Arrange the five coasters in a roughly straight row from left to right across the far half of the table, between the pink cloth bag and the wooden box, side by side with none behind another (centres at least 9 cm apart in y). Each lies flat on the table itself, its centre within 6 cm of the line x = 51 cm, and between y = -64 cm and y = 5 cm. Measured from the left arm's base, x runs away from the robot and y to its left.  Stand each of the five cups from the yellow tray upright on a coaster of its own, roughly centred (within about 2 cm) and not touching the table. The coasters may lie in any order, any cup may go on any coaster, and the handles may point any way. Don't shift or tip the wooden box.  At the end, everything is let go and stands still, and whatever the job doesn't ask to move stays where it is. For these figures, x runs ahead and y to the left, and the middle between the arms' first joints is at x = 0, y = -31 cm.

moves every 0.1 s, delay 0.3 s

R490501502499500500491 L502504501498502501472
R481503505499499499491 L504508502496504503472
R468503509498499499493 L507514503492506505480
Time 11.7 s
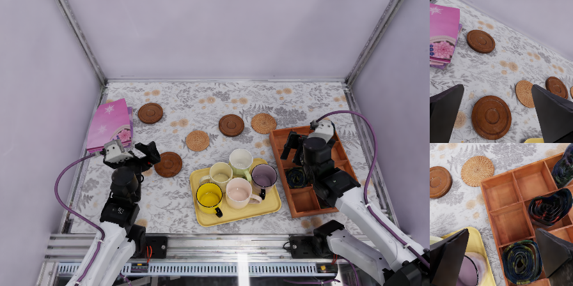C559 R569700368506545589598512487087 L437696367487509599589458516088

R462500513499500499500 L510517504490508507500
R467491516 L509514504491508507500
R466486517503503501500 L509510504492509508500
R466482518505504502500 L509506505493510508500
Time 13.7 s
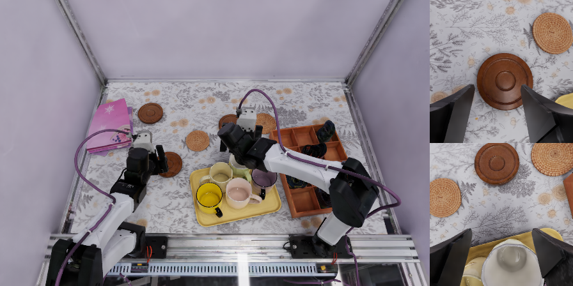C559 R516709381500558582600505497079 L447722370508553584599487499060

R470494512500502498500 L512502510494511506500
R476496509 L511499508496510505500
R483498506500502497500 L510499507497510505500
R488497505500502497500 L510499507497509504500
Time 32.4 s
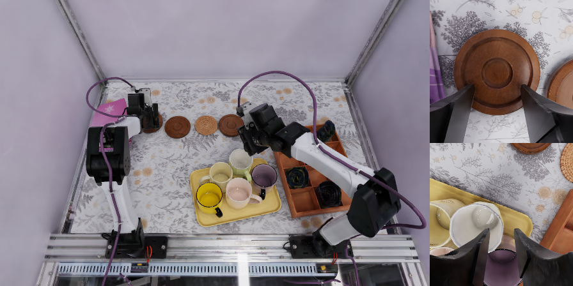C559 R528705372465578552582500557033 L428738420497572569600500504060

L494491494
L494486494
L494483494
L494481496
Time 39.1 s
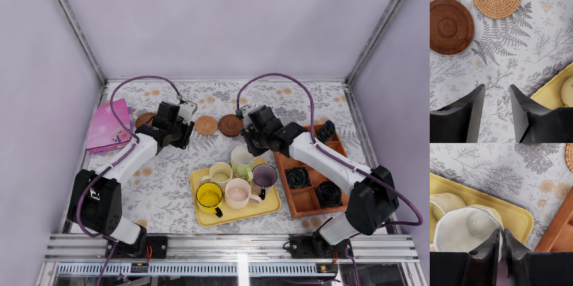C559 R529708371467581549582499557007 L471713385531576558588501452032

R499492501
R500495500
R500497500
hold
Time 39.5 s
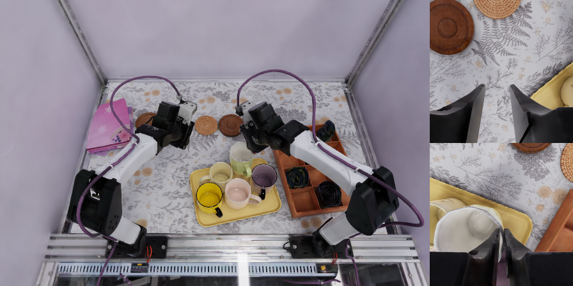C559 R528705373466579551582499557007 L471713385531576558588501452032

hold
hold
hold
R500502510
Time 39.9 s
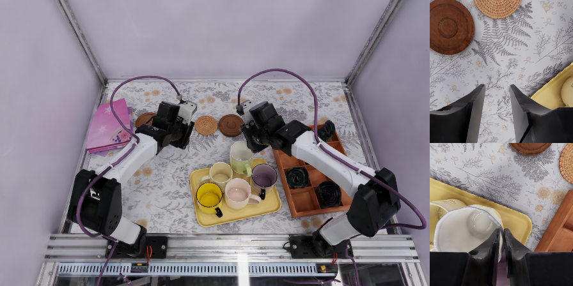C559 R528703373465578552583499556007 L471713385531576558588501452032

R499502520
R499503534500501500494 L506499497500503500500
R497508543499501499494 L512498492499505500500
R496514537497500498494 L514498491499505500500
R494515538497499498494 L519497486499507500500
R494512538497499499494 L521496483499508500500
R493510543 L524495479499509501500
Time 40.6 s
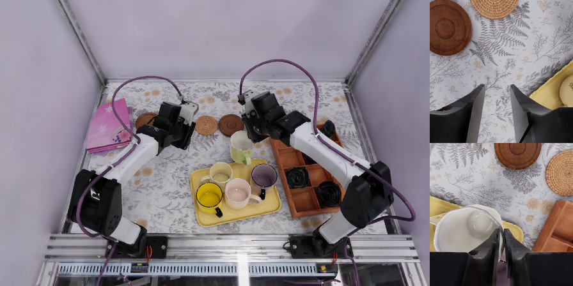C559 R529702385467577555585499552007 L474713384532576557586501449032

R496512545497500499494 L528495475498510501500
R497515543496499498494 L530496473497511501500
R497518541495499498494 L531497472497511502500
R496519539495499498494 L531495473497511501500
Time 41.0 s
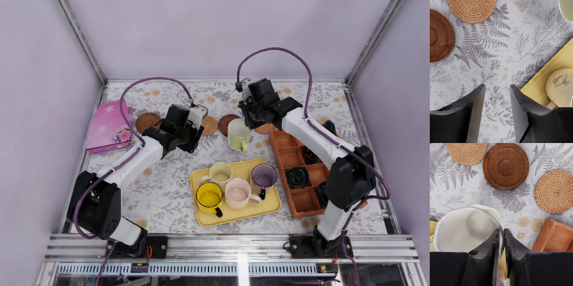C559 R527701399468576557586498550007 L482712379538575554581501441032

R496520537495499498494 L531492475498510501500
R497521533494499498494 L528490479498509500500
R498520519494499498494 L519489489499505500500
R498523513494498498494 L516490492499504499500
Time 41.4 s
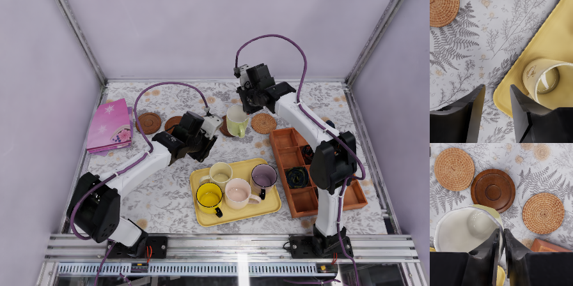C559 R526702414470576558588498548007 L492713369543577546572501430032

R498524508494498498494 L514492493499503500500
R495523510495497498494 L514493492498503500500
R496523512495498499494 L515493493498503500500
R497522508495498499494 L512494496
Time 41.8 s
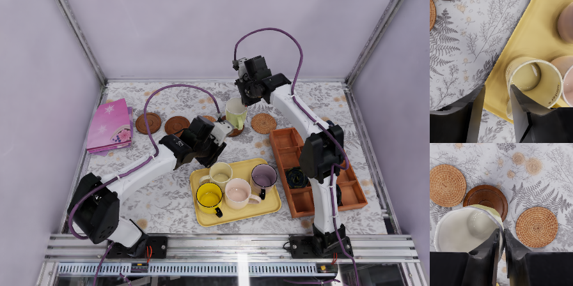C559 R526704421471576558588497547007 L498711365546577543567501426032

R498522504495498499494 L507497499
R498522501495498499494 L505499500
R497522501496497499494 L503499502
R496522503496497499494 L503499502
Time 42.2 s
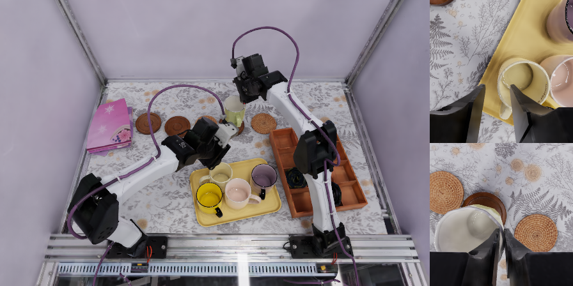C559 R525707426472577558588497547007 L501709363548577542564501423032

R495523504496497500494 L503499503
R495521503496498500494 L503499503
R497518500496498500494 L503500502
R497515499497498500494
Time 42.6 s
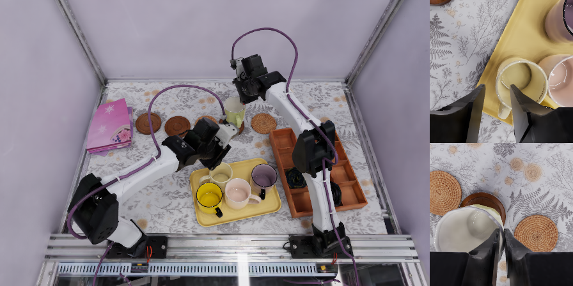C559 R525709427472577557588497547007 L501709362548577541564501423032

R497513499497498500494
R497513499497498500494
R497513499497498500494
R498512499497498500494
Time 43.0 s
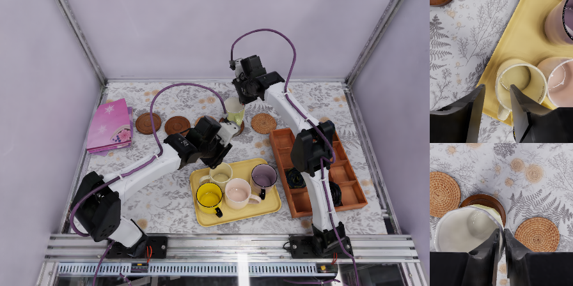C559 R524710427472578556588497547007 L502709363548578541565500424032

R498510499
R499505499
hold
R501498499
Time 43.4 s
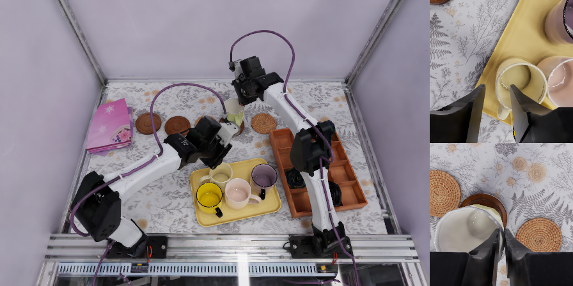C559 R524713427472579555588498548007 L502709363547578540565500424032

R501497499
R501498499
R501498499
R501498499
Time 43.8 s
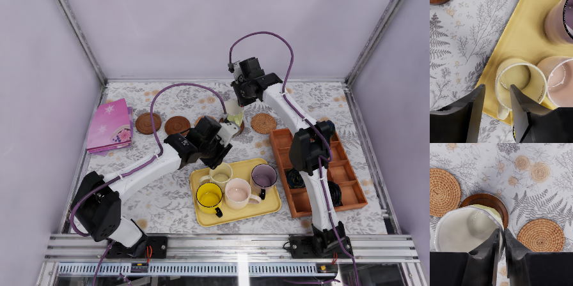C559 R523714427471579553587499549007 L502709363547578540565500424032

R501498500
R501498500
R500498500
R500498500
R500498500
R495501500501500501494 L499510503
R490505500502500502494 L498520505
R491508500 L498532504
R491511500 L497542500
R493509499 L496541500
R495510497 L498534501
R496510495499501500526 L500522502
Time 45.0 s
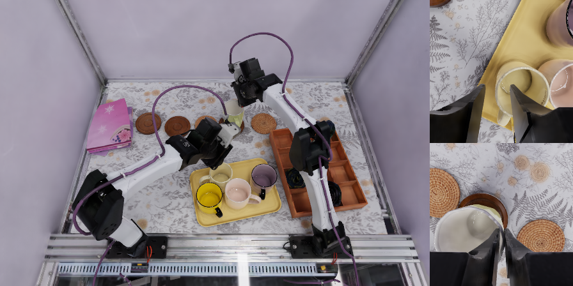C559 R523715428471578555587499549007 L502715363547578540565500424032

R497510494498501500526 L500516502
R497504493498501500523 L499511501501501499468
R498498493 L498509500501501500468
R498489491497501499500 L496500498500501500479
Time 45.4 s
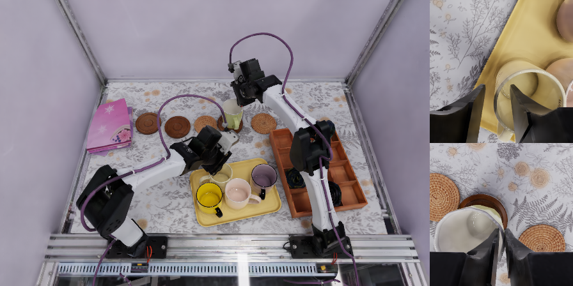C559 R522715429469577556587499549020 L502722363547579540565500424032

R499479490497501499500 L495493496499501501493
R502478482496501499500 L495480496499501500493
R507487472494501498500 L496469496499501500493
R513503456491501496500 L497457498
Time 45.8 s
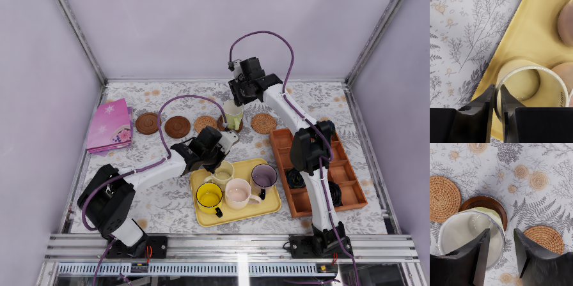C559 R522709430468575559587499549032 L503722364548577541565501424008

R517507446491501496500 L500447501502501497493
R514507452492501497500 L501450502503501496493
R511506458496501499500 L499462500503501496493
R509510461 L497475498503501497493
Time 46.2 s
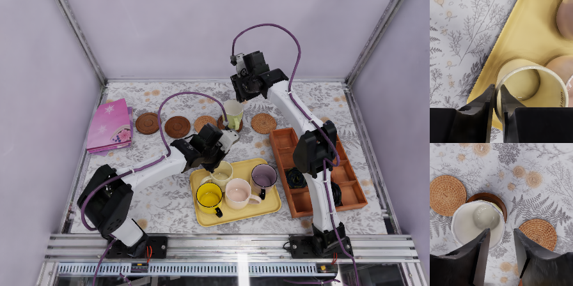C559 R526704422470577556587499549032 L502717363545581538565500424008

R511520454496500498500 L497483498502501497493
R511519452496500498500 L498483499503501496493
R510514454 L500482501503502496493
R511514454 L500482501503502495493
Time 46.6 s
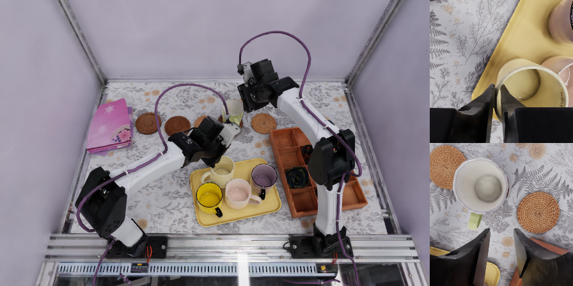C559 R530703411470578554587499549032 L502712364545581539565500424008

R513516453497501499500 L500483501503501496493
R514517454497501498500 L502486502503501496493
R514519453496501498500 L503492502502501497493
R515522452495501498500 L503497502
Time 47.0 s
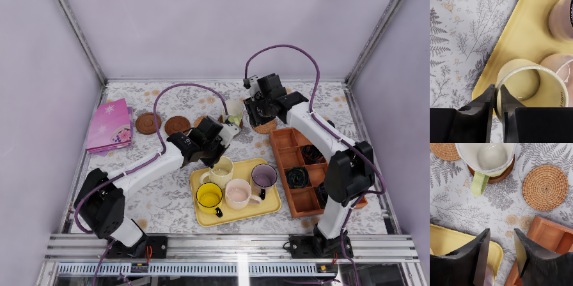C559 R536704396470579553587499550032 L501710363545580539565501424008

R516522451495501497500 L502500502
R516523451495502497500 L502500502
R515523453495502497500 L502500502
R514523457495502497500 L502500502
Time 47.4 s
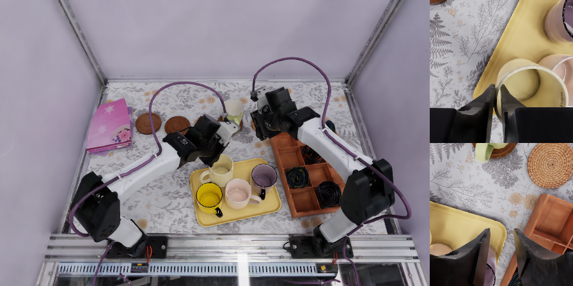C559 R541705383469579553586500550032 L501708363547579540564500423008

R514523463494502496500 L502500502
R513524468494502496500 L502500502
R510524475493502495500 L502500502
R510526476492502495500 L501501501
